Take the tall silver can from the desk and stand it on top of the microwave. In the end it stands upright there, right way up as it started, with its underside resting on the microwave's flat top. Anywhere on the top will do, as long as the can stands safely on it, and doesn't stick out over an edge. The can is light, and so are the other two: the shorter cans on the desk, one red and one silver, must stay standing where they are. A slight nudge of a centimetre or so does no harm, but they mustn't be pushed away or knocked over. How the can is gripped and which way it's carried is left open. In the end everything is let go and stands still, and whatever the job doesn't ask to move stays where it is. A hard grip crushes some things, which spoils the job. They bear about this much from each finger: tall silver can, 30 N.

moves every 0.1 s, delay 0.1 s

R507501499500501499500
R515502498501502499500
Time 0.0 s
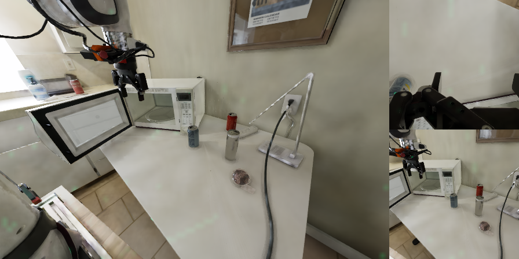C530 R435535377491600503409491541088e404434266

R534506496502505497500
R552509493503508495500
R573515490504511493500
R586519486505512492500
R592522485505513491500
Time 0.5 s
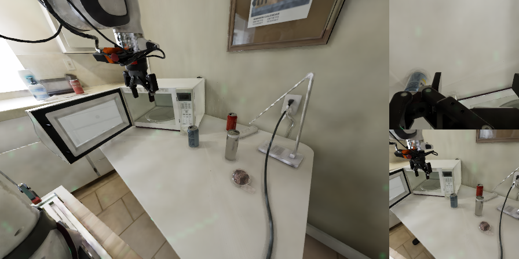C530 R449537376495600507413492549088e406434268

R594523485505512491500
R593524486505512491500
R592525487505512490500
R592526488505512490500
R592526490505512491500
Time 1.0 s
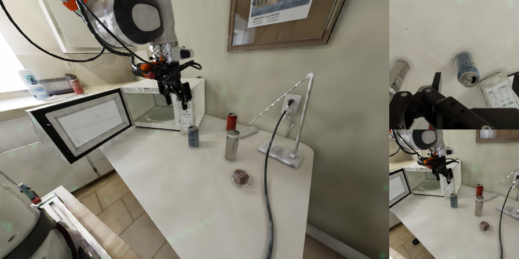C530 R484545371508599515424496565088e412434275

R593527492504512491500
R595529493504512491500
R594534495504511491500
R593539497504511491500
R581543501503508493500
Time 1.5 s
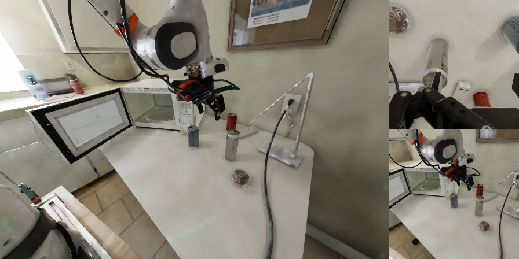C530 R520556366523595519438499578088e427437289

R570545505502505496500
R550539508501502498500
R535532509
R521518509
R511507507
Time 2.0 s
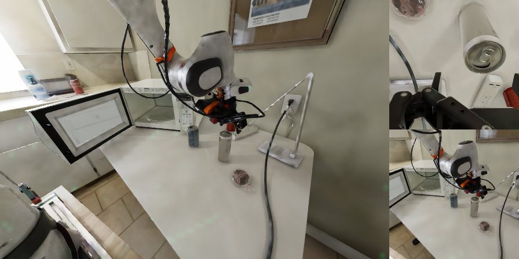C530 R537570366527595518442501582088e440445301

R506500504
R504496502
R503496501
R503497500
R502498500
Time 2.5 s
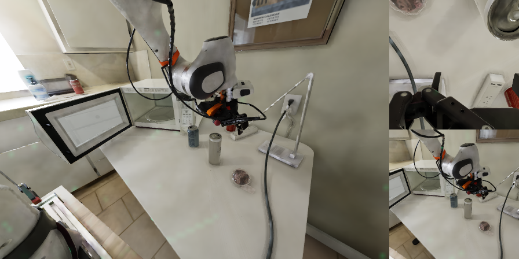C530 R539572368527594519442500582088e442447303

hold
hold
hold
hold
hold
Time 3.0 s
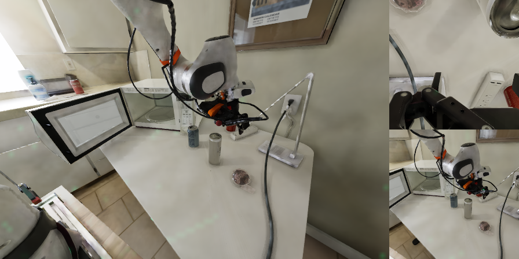C530 R539571368527594520441500581088e442446303

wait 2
R494499497
R489499496
R475499491
R462498487
R449497483500501499500
R441496481
R444502481
R450508482
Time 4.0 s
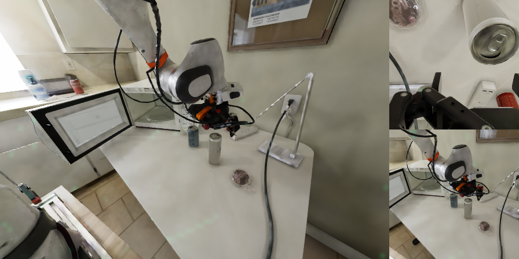C530 R528572365528594520441500580088e437443300

R468516487
R483522492
R496525498
R502528503
R505528505
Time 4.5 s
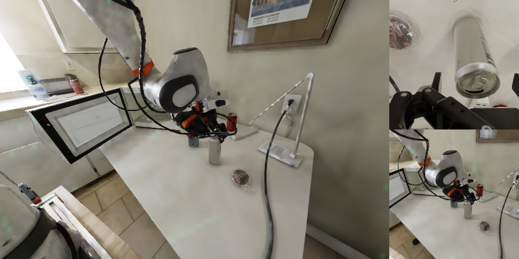C530 R519578362528594520441501580088e435442299

R507526505
R508518505
R507511504
R505506504
R504503503
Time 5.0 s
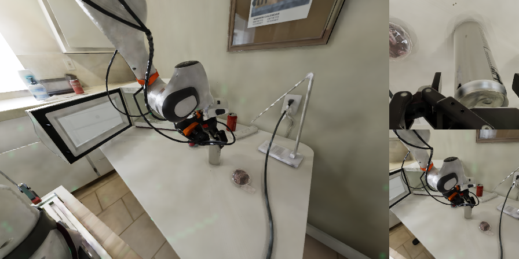C530 R519585363528594520442501581088e439445303

R503503503
R503503502
R502503501
R502503501
R501502501
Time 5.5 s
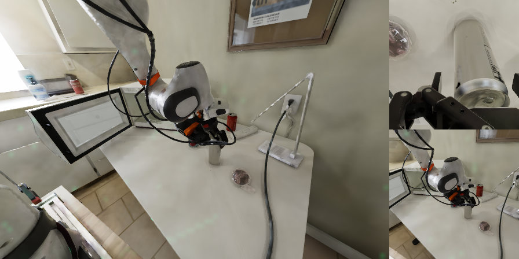C530 R520585363528594520442501581088e440446304

hold
hold
hold
hold
R499499500501500500467
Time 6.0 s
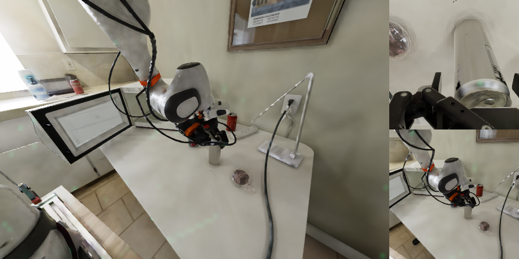C530 R520586364528594520442501581088e440446304

R499499500501500500467
R499499499500500500470
R499499498500500500480
R499499498500500500490
R499499498
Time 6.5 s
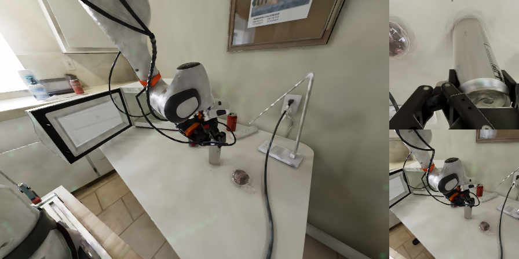C530 R521585364528594520442500582056e440446304

R499492498
R499484498
R499462498
R498442497
R495426497
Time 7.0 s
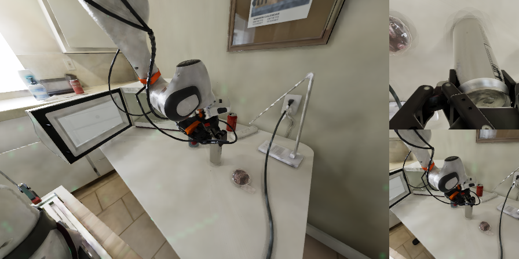C530 R522582364530593521442500582056e438445302

R492418497
R491430496
R491446494
R492470494498501502500
R493487494497501502500
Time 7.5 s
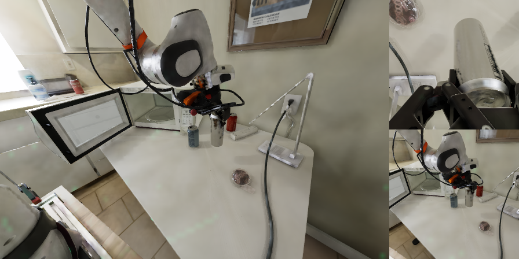C530 R522557365529593523441499581056e427437290

R494497495497501502500
R495500496497502502500
R496500496498502501500
R496500496498502501500
R497499497
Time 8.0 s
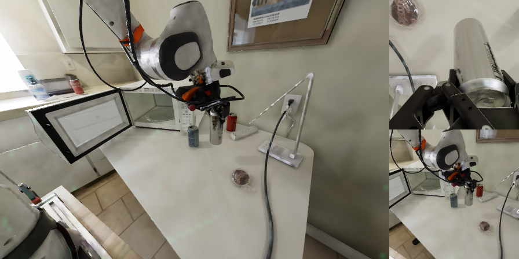C530 R521556364529593521441499581056e426436288

R497498498
R498497499
R499497499
R500498500
hold
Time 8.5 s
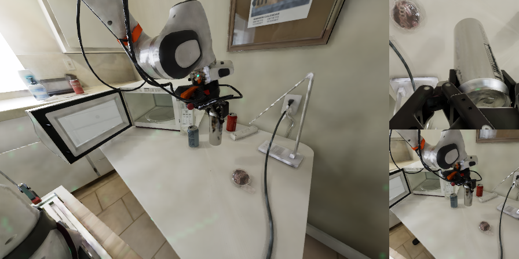C530 R520555364528594520442500582056e425436287

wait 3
R499493501500498500500
R499486502500497500500
R496468509500494500500
R494452516500491500500
R489435530500487500500
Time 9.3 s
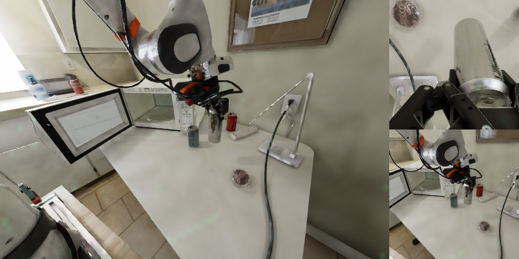C530 R520551364528594520441500581056e424436285

R484425541500485499500
R479423553500483499500
R476426560500482500500
R474433567499482500500
R474440572499482501500
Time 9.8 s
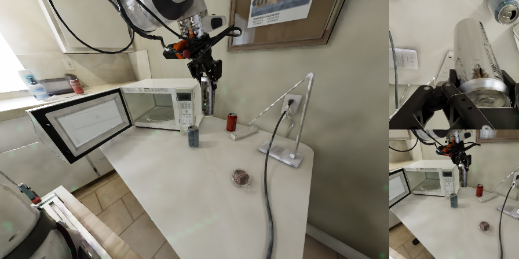C530 R512524380525594524429501570056e418434280

R473447579500482501500
R473454585500482502500
R473464592500482502500
R473471597500482502500
R472482601500482502500
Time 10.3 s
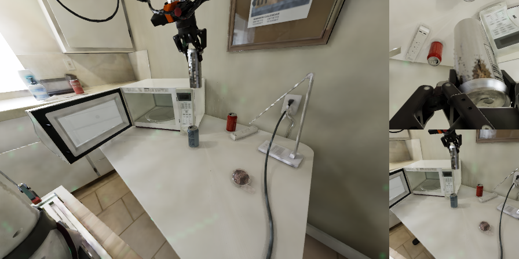C530 R500501405521594528417502555056e419435287

R471490604500481502500
R472501601500484502500
R474508597500486503500
R477513588500490503500
R480516580500493503500
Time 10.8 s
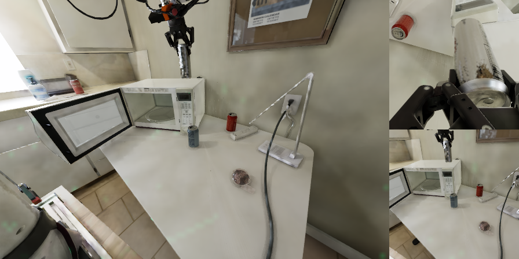C530 R487496435517594530409503541056e424442306

R484519567501496503500
R486520558501498503500
R491522543501499503500
R494522532
R497522522
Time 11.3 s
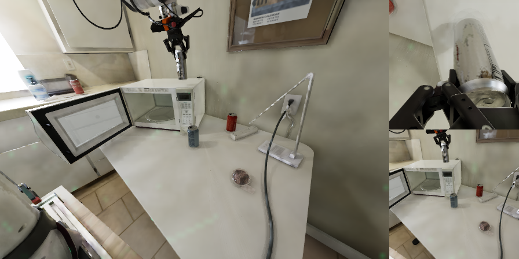C530 R482501453515594531407502537056e427451321

R498521516
R498520513
R497520512
R497517512
R497515512503499501500
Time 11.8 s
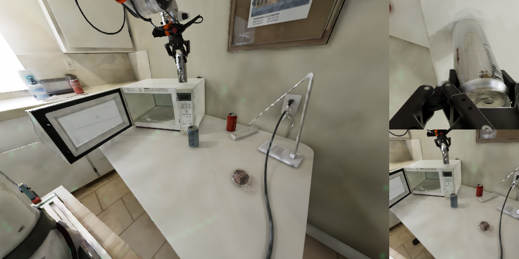C530 R482505455514595529407502537056e428454324

R497513512503499501500
R497512512503499501500
R497512511503499501500
R497512511503499501500
R497511509
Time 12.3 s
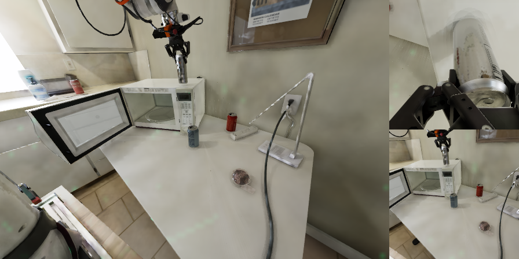C530 R482506456514594530407502537056e428454324

R498508506
R499503503
hold
hold
hold
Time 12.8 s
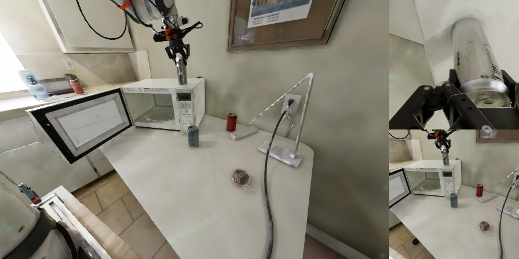C530 R481508458514594532407502537056e428455325

hold
hold
hold
hold
R499501500499499500532
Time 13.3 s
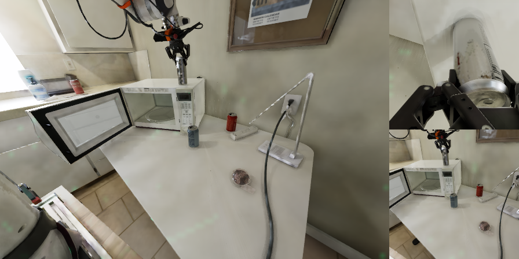C530 R481508458513594532407501537056e429455325

R500501500499499500532
R500500500499499500529
R501498499500499500520
R500490496500499500512
R499483494
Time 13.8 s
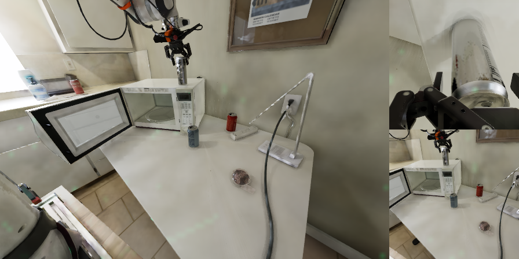C530 R481509458513594532407500537087e429455325

R495465485
R491449477
R487439466
R483435458
R484448461
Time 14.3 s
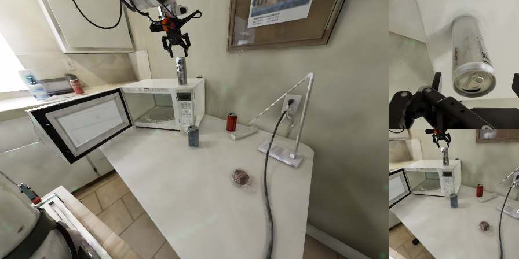C530 R479497454513593533407500537088e427451321

R486464465
R491484475
R494497483
R497503488
R498503491
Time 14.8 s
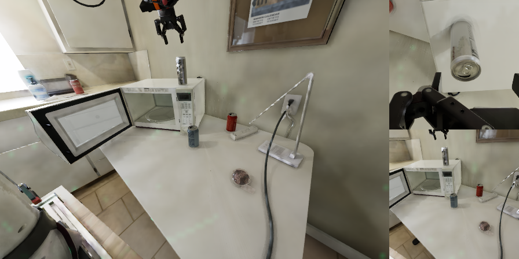C530 R476485447513593533407500537088e425446314

R498501491
R498499492
R498498492
R499498493
R500498495
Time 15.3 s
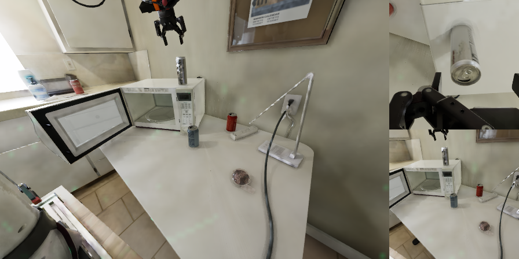C530 R475485446512594532407500536088e424445314

R500500497
hold
hold
R502501501
R502500502
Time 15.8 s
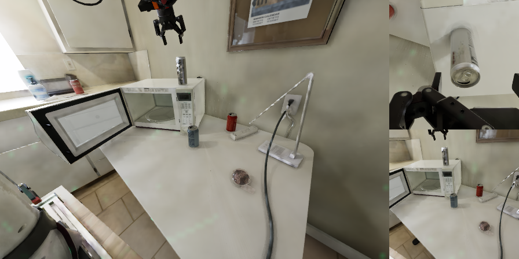C530 R475485444512594532407500536088e424445312

R502499502
R502499502
R501499502
R501499502
R501499502
R501499502
R501499502
R501499502
R501499502
R502499502
R502499502
R502500502
R501501502
R501501502
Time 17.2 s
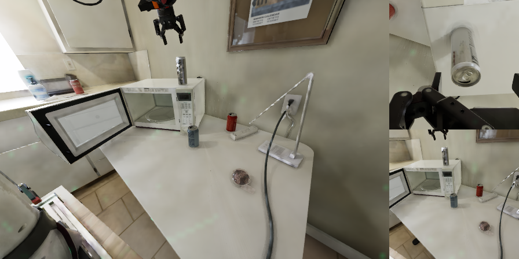C530 R475485444512594532407500536088e424445312

R501501502
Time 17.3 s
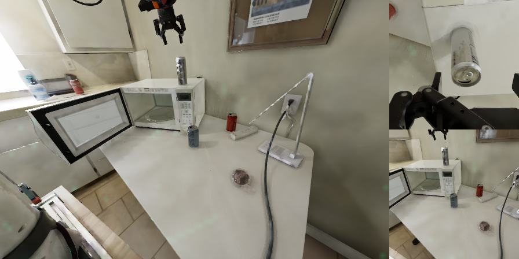C530 R475485444513594532407500536088e424445312

done
